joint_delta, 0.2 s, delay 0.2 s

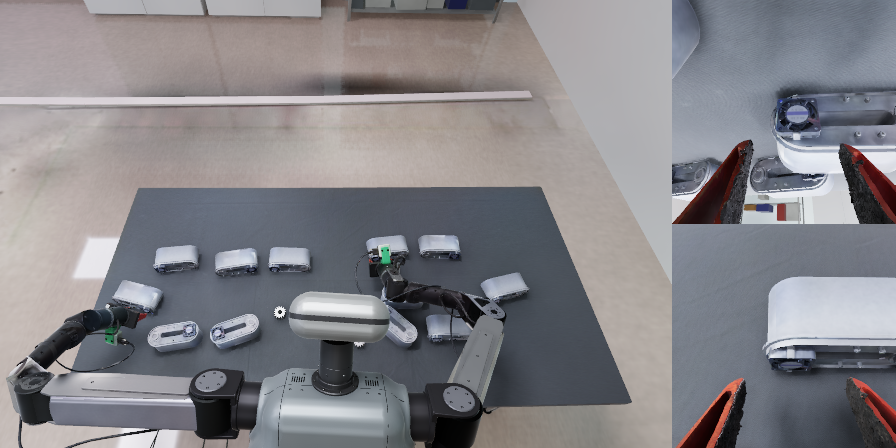R joints 13 146 -72 -81 -66 82, 557 -144 76, 77 15 -61, 20 -98 0, 57. L joints -5 85 -89 -24 25 -144, 312 658 87, 48 -10 -87, 25 97 2, 57. Camera -129 7 1303, 57 1 -82, 5 -100 2

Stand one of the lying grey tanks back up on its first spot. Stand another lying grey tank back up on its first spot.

R505504491503506498501 L514503493474480498501
